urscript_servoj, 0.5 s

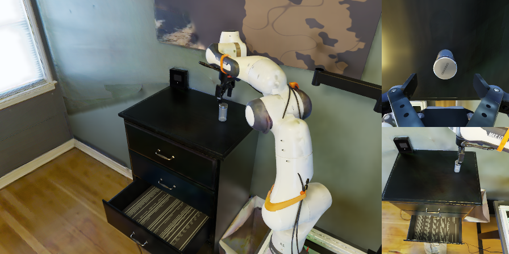R joints -28 19 -13 -73 5 93 -41, 523 -402 120, 0 1 -100, -1 -100 -1, 89. Camera -101 733 791, 50 -67 -55, -81 -59 0
servoj([-0.4821, 0.3341, -0.2281, -1.2681, 0.0861, 1.6151, -0.7075])
rq_move(0)

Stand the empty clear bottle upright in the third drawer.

servoj([-0.4848, 0.3445, -0.2208, -1.2585, 0.0838, 1.6174, -0.7040])
